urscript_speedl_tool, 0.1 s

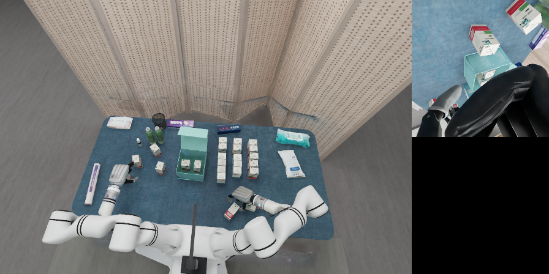R 172 1251 290, -38 77 -52, -73 9 68, 55, tips -23 90 129, -32 141 135, -30 88 80, -45 93 66, -61 88 57. L -367 1104 428, 61 70 36, -4 -42 91, 50, tips -4 85 133, 11 132 144, 18 90 83, 33 90 74, 51 91 69. Camera 1317, 0 86 51, 100 0 0

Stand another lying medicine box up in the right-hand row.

speedl(in_tool([-0.045, 0.010, 0.061, 0.00, 0.00, 0.00]), a=5) # right
rq_move(98) # right
set_thumb([0.000, 0.000, 0.000]) # right
set_index([0.000, 0.000, 0.000]) # right
set_middle([0.000, 0.000, 0.000]) # right
set_ring([0.000, 0.000, 0.000]) # right
set_little([0.000, 0.000, 0.000]) # right
speedl(in_tool([0.000, 0.000, 0.000, 0.00, 0.00, 0.00]), a=5) # left
rq_move(117) # left
set_thumb([0.000, 0.000, 0.000]) # left
set_index([0.000, 0.000, 0.000]) # left
set_middle([0.000, 0.000, 0.000]) # left
set_ring([0.000, 0.000, 0.000]) # left
set_little([0.000, 0.000, 0.000]) # left
